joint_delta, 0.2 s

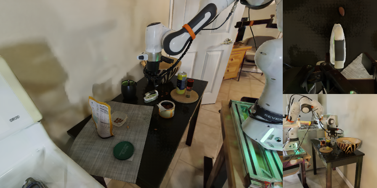R joints 103 -41 -113 -124 -53 131 -30, 541 -109 105, 2 0 -100, -80 60 -2, 60. Camera 286 591 508, 37 -77 -52, -91 -41 -4

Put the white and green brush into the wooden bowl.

R526481483524497485490501
